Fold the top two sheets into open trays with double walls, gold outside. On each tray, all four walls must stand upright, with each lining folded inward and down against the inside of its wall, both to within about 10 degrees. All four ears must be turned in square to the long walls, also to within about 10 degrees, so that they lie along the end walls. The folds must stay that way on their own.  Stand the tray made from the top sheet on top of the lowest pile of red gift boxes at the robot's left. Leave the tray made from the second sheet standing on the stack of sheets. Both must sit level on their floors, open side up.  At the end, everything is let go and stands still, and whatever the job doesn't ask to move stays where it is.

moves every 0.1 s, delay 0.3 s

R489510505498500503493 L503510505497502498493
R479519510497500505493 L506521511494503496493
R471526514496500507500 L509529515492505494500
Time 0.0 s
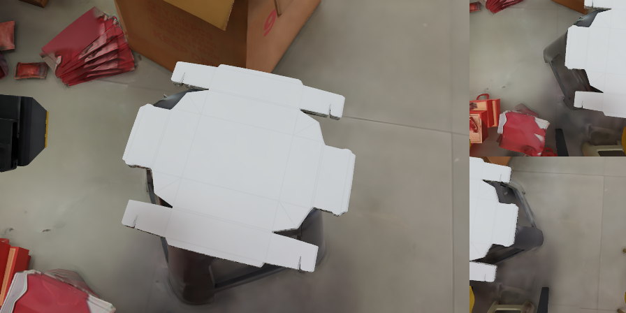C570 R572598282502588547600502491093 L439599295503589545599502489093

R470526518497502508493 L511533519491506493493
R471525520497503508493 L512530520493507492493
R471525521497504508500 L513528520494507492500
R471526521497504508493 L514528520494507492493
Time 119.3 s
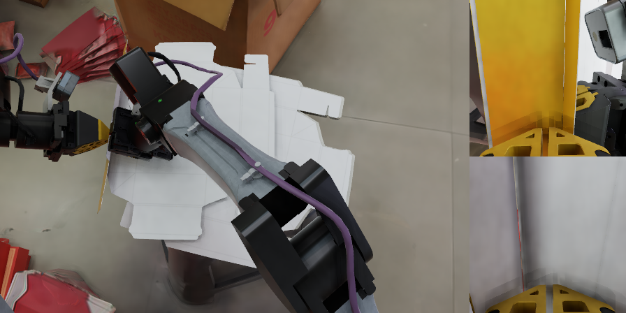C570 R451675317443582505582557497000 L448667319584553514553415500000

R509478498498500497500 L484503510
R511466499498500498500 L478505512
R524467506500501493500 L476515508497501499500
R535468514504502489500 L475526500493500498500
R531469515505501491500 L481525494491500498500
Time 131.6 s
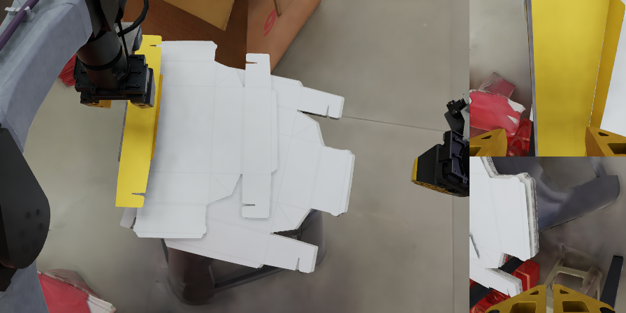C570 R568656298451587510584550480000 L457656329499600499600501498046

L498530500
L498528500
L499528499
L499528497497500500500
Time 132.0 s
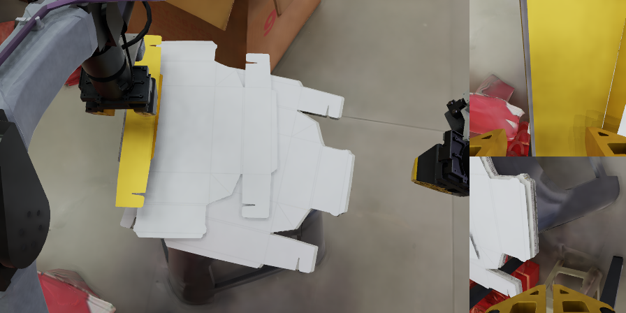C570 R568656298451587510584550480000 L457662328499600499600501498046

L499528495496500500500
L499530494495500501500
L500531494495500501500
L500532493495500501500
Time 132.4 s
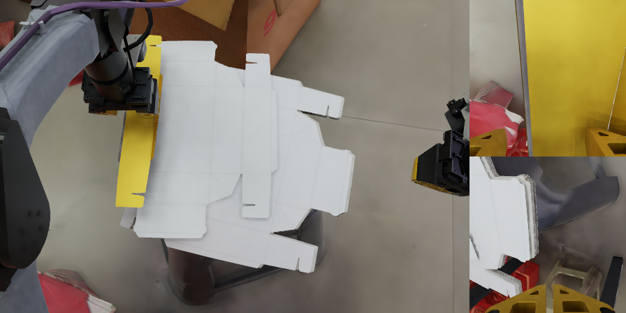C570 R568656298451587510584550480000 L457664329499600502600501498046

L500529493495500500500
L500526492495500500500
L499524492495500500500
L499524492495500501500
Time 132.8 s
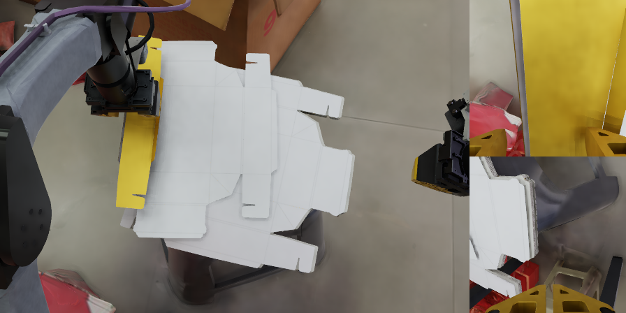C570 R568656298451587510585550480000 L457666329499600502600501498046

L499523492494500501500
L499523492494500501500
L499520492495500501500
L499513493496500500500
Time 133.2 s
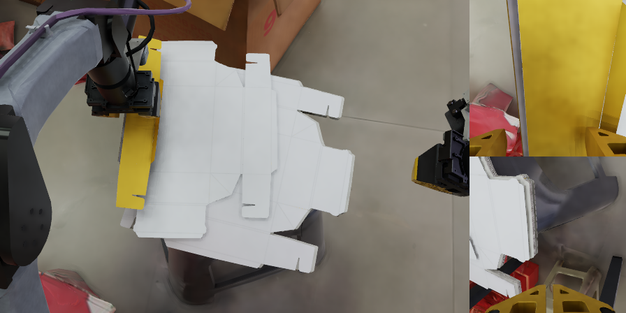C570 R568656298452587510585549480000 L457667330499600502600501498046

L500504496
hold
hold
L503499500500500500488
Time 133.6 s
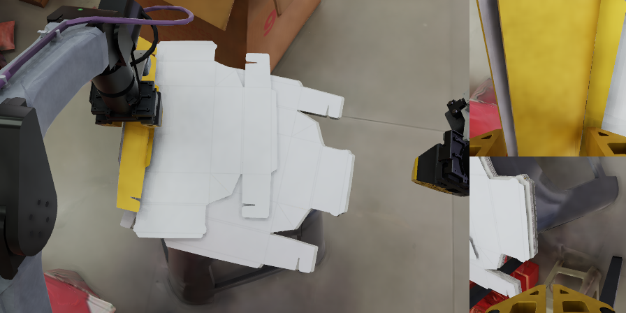C570 R568656298452587510585549480000 L457672328499600498600501498046

L506499500500500500488
L507499500500500500480
L507499501500500500486
L505499501500500500481
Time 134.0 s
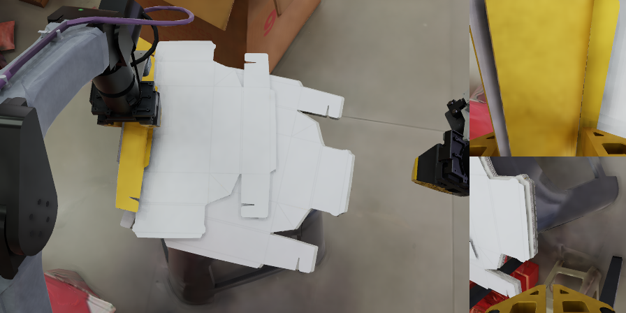C570 R568656298452587510585549480000 L458672328499600498600501498034

L504499501500500500487
L503498501500500500484
L502498502500500500491
L500498502
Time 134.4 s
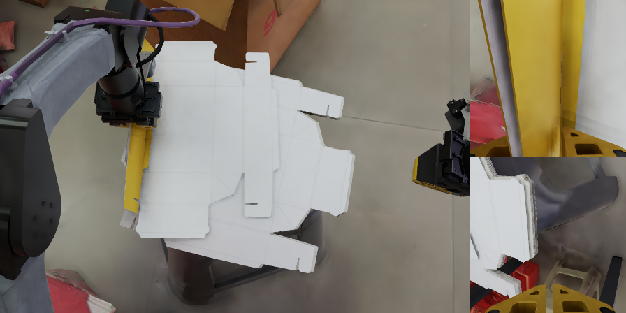C570 R568656298452587510585549480000 L459673327499600497600501498009

L500498502
L500498502
L500498502
L500498501
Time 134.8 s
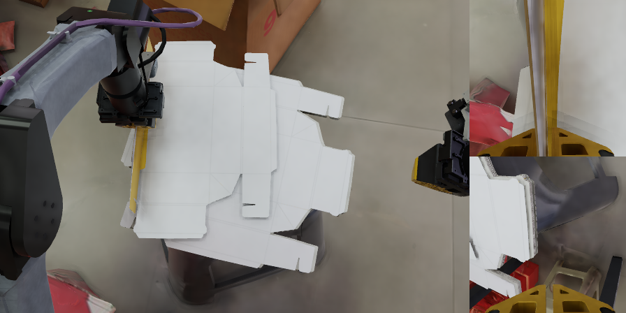C570 R568656298452587510585549480000 L460673327499600497600501498003

L500498500
L500498500
L500498500
L500498500
L500498499
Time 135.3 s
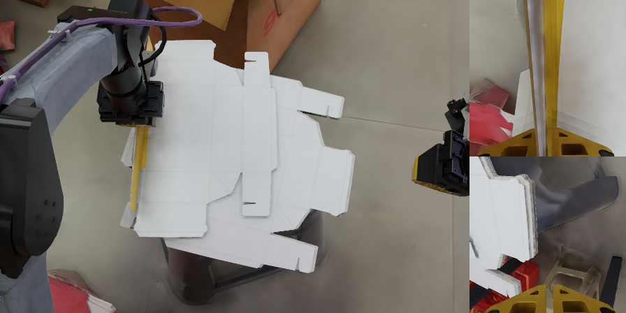C570 R568656298452587510585549480000 L460673328499600498600501498003

L499498499
L500498499
L500499499
hold
hold
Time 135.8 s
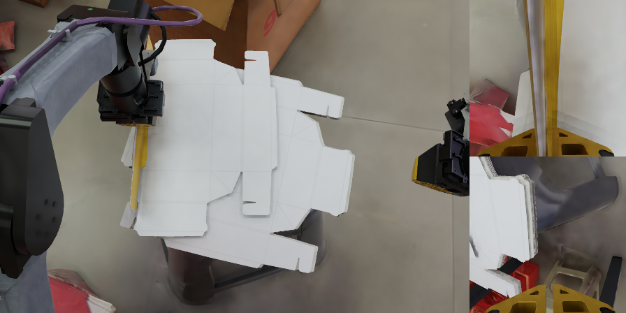C570 R568656298452587510585549480000 L460672328499600498600501498003

hold
L502493499
L504486498
L513485496501501500497
L521486494501502500497
L532488491502504500497
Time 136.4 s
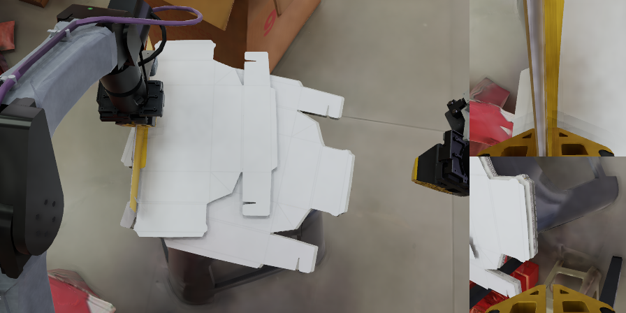C570 R568656298452587510585549480000 L460672328499600497600501498003

L539488489502504500497
L534488490503503499497
L534488489503503499497
L534488489503502499497
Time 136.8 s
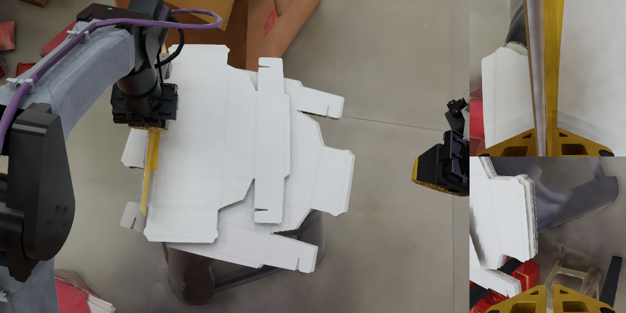C570 R568656298452587510585549480000 L469671325498600495600501493003

L531488490503502499497
L536488489503503499497
L537488489502503499497
L533488492502502499497
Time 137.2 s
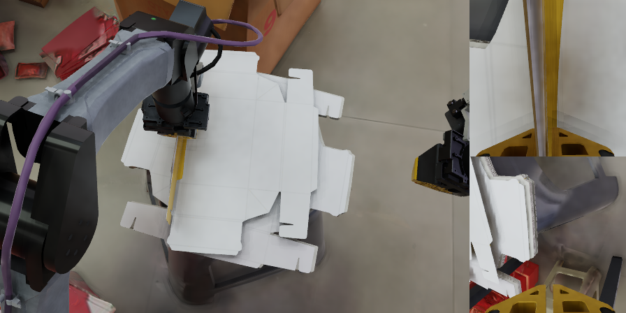C570 R568656298452587510585549480000 L481671321498600496599502488003

L536489492502502499497
L536494490502502499497
L532498489500502500497
L532502489499502500497
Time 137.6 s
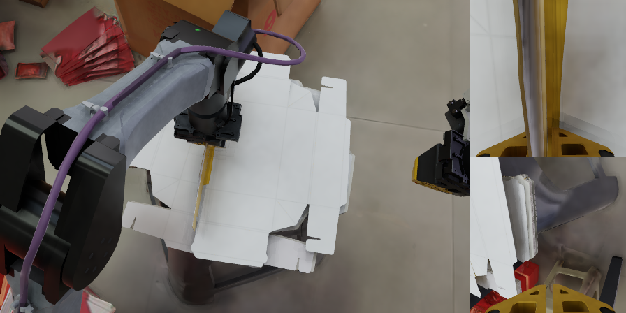C570 R568656298452587510585549480000 L493669317498600498599501483003

L529503491499502500497
L525503491
L521503492499501501497
L513502495
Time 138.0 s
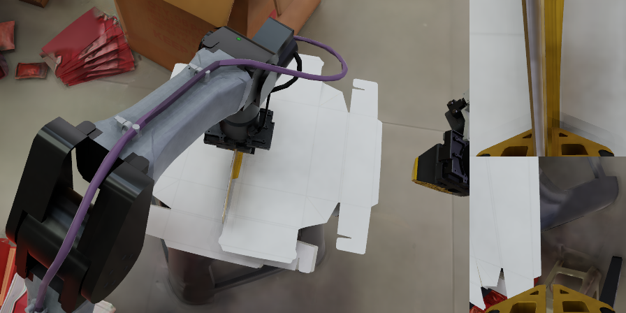C570 R568656298452587510585549480000 L504667314499600499598501479003

L510505497
L508506496499500500497
L508508497
L510508497
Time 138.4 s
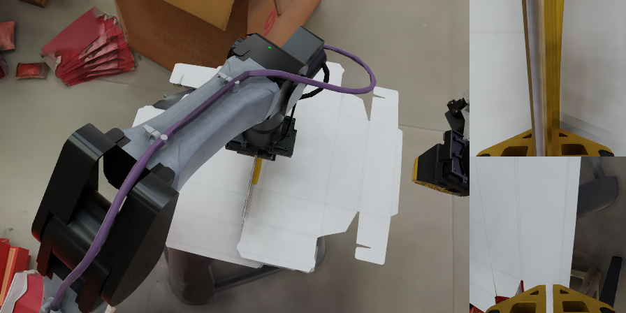C570 R568656298452587510585549480000 L510667312499600499597501477003

L508506499
L505507500
L503509501
L502511502
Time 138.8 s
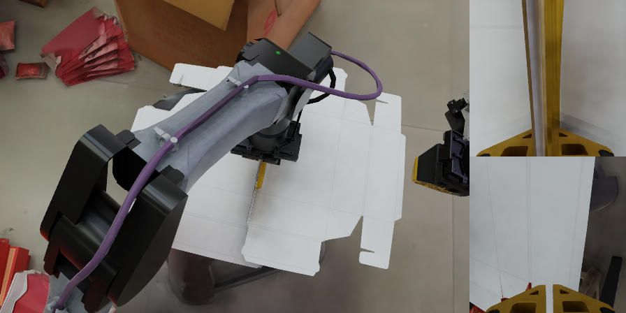C570 R568656298452587510585549480000 L512669310498600498597502477003

L502512502
L502511502
L503510502
L503509502
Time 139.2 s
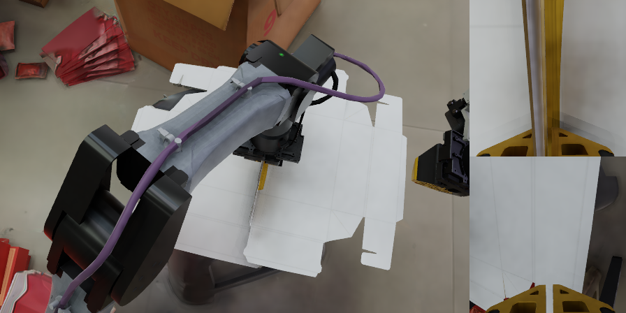C570 R568656298452587510585549480000 L512670310498600498597502477003

L503509502
L503509502
L502509501
L501507500
L501504500
hold
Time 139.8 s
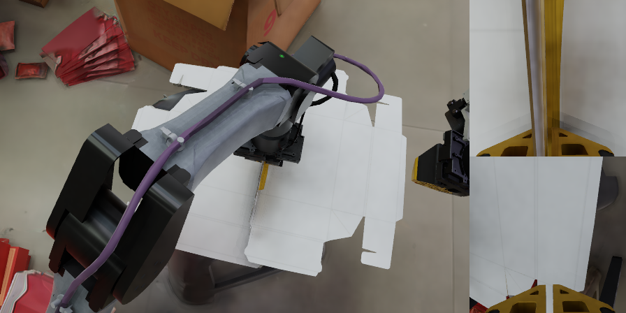C570 R568656298452587510585549480000 L513671311498600498597501477003

hold
hold
L499500499500501501535
L499500499500501501535
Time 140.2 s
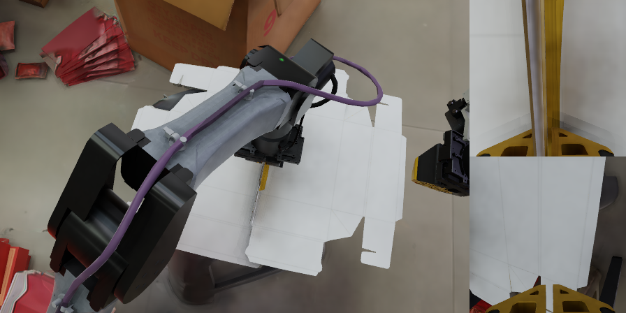C570 R568656298452587510585549480000 L513672311499600499597501477003

L499500499499501501523
hold
hold
L499498500
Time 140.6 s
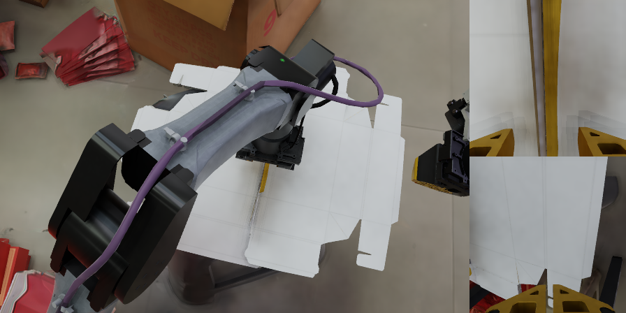C570 R568656298452587510585549480000 L513672311498600499597501477036

L499493501
L499489501
L499477501
L499466500
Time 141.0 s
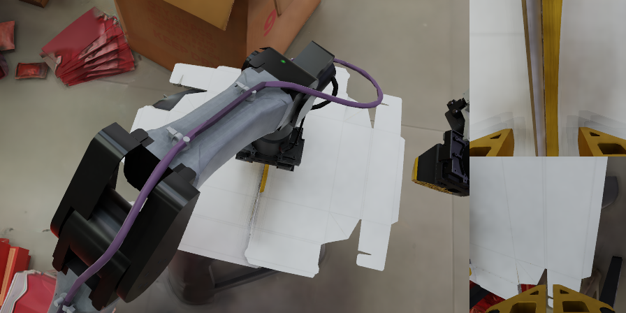C570 R568656298452587510585549480000 L513673310498600498597502477036

L499455500
L497449498
L496450496
L494455494
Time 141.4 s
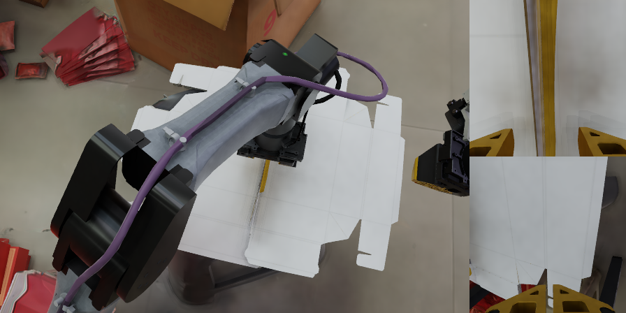C570 R568656298452587510585549480000 L514668312498600498597501477036

L492465492
L493473493
L506483491498499495493
L519488491499499488493
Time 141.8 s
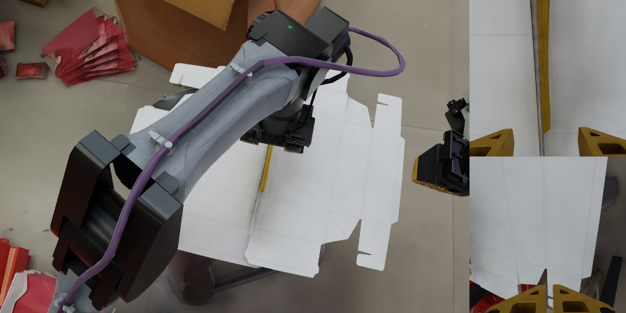C570 R568656298452587510585549480000 L515657312499600499597501477036

L530492490498498482489
L539493491499498478492
L545488494500497475488
L548484497501497473492
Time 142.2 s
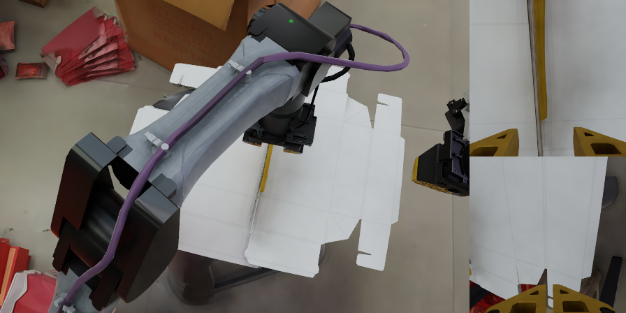C570 R568656298452587510585549480000 L517658309502600494597497477027

L547481499502498473489
L543479500502498475493
L539476501503498477500
L530473503504499481500
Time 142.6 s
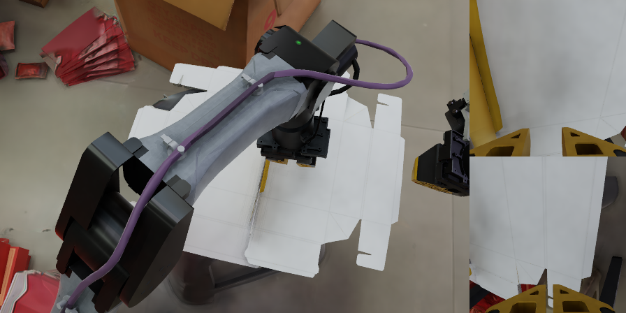C570 R568656298452587510585549480000 L526663306518598488596480480012

L526473502503499483492
L524472503503499484492
L522473502503499485500
L521475501503500486500
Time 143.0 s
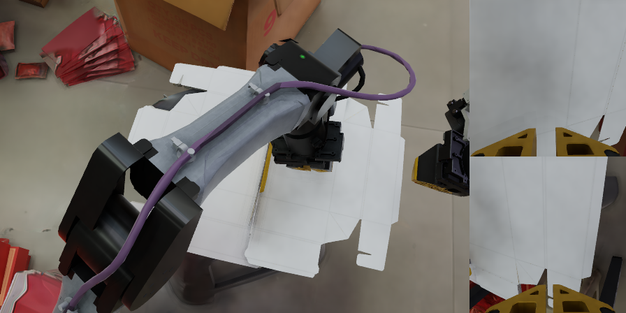C570 R568656298452587510585549480000 L533664305530594486593468482000

L520475500503500487500
L520475501503500487500
L520476501503500487500
L516476502503500489500
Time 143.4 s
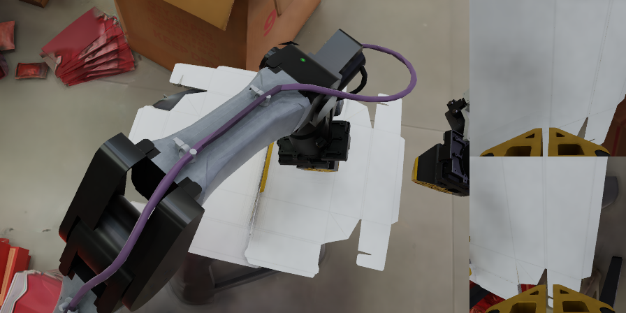C570 R568656298452587510585549480000 L537664304536592485591461483000

L513477502504500490500
L511477503504500492500
L510477503504500492500
L510476503504500492500
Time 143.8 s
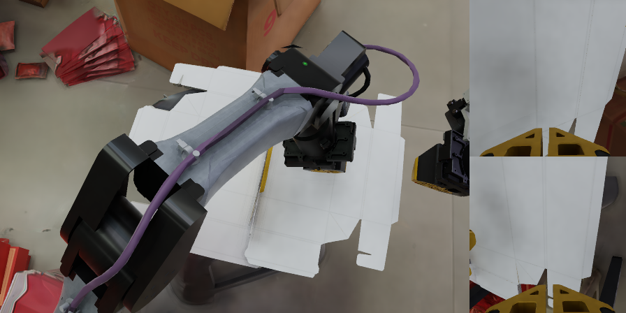C570 R568656298452587510585549480000 L539664304540590485589458483000

L510476503504500492500
L508477502504500493500
L506480502503500495500
L504487501502500497500
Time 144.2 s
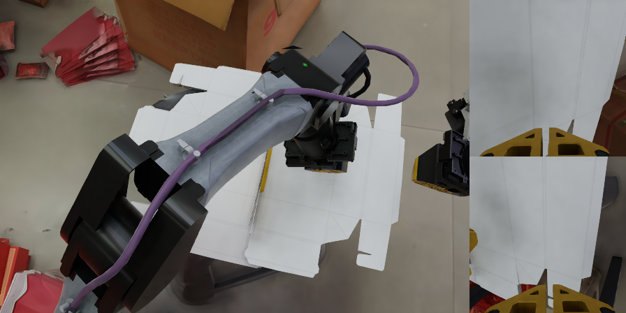C570 R568656298452587510585549480000 L540663304542589485588456483000

L501497501
L500502501
L500503501
L500503501
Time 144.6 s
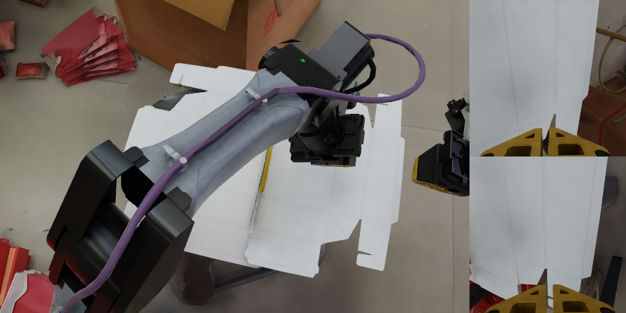C570 R568656298452587510585549480000 L542657304547588488586452481000

L500503501
L500503501
L500503501
L500502501
L500502501
L500502501
L500502501
L500502501
L500502501
L499503500
L499504500
L499504499
L499504499
R504509501501500507500 L503515502
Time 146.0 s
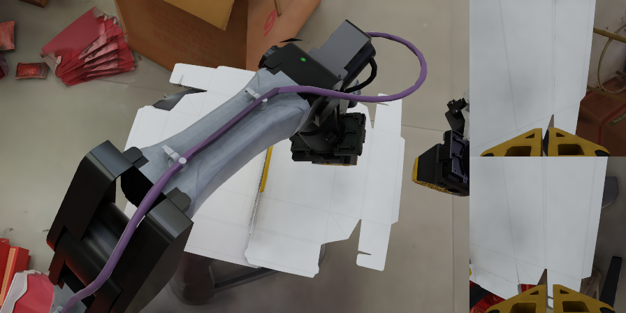C570 R568656298452587510585550480000 L542657305547587488585452481000

R509517502503500514500 L508526504
R512524503504500521500 L513536507
R511531503504499525500 L517539508
R508531505506497527500 L514531507
R505526505508497527500 L510522506
R504523504508497528500 L506515506503499498500
R503522501507498529500 L503516505
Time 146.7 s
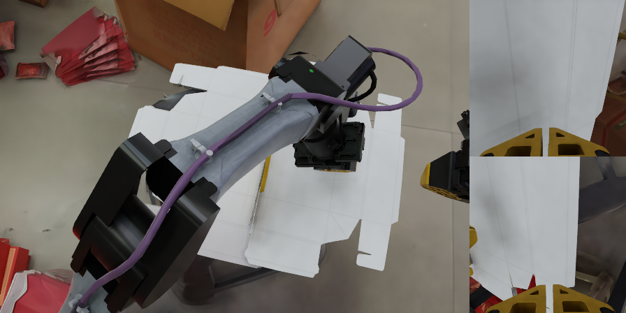C570 R575664299438577514574564480000 L545669305545588485587453482000

R498529499504498524500 L500522502
R493535496502499518500 L497527499
R490532494500500512500 L496527497
R487524497501500509500 L496524497
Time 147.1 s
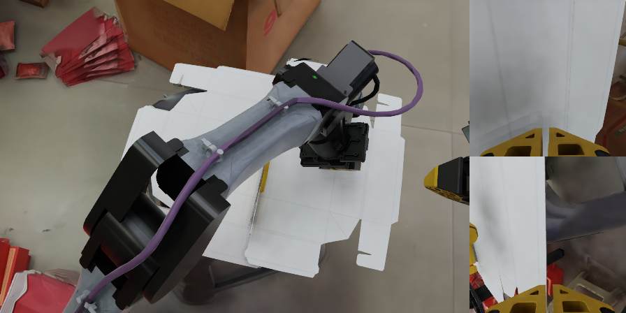C570 R580674301423562518561579487000 L548670307548587488585451481000

R486519500501501507500 L496521498
R480515500501501507500 L496517498
R475513498499501507500 L496516497
R470511498497501508500 L495515497
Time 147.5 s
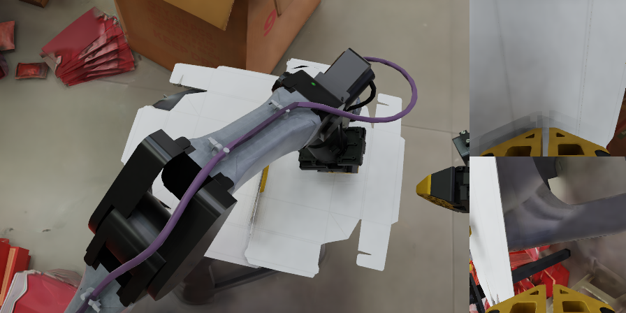C570 R579680301421558518557581489000 L548674307548587488585451481000

R470506500497502507500 L495515497
R478496501498503506500 L495515496
R485485500499503506500 L495515496
R492475502500503505500 L495513497
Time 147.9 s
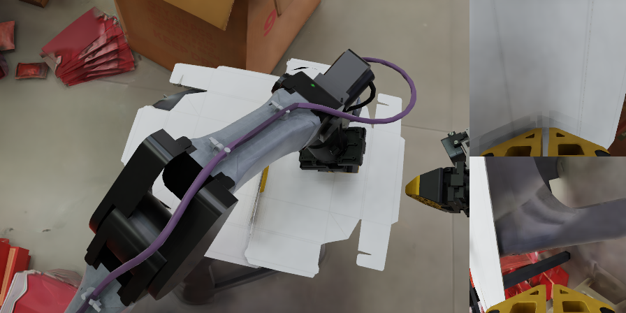C570 R573683301420557517556582489000 L548674308548587489585450481000

R493469502501503505500 L496511497
R489467499499502506500 L495511497
R485465497497502507500 L495511497
R478466497496502507500 L495511497
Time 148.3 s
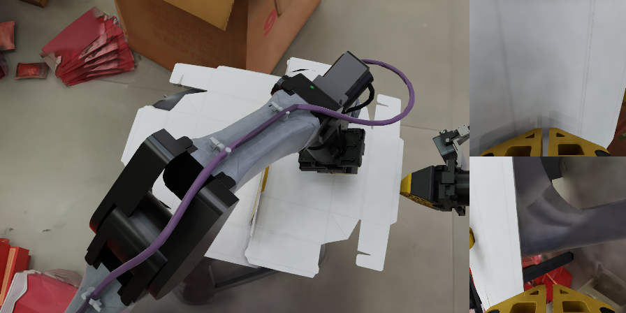C570 R572680302420558518557582490000 L548675307548587488585450481000

R472466498496502507500 L495511497
R467471498495502508500 L495511497
R466477497495502508500 L495511497
R474486497495502508500 L495511497
